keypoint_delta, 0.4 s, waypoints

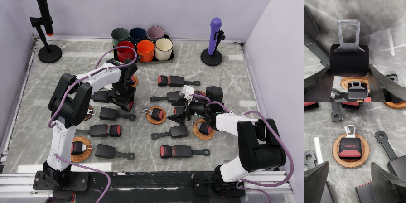R 141 872 454, -91 31 27, 28 0 96, 68. L -54 929 505, -2 100 -3, 37 4 93, 51. Camera 963, 5 87 49, 100 -6 0

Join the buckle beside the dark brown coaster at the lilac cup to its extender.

R499499499500501501500501501 L502498497487497470522502546
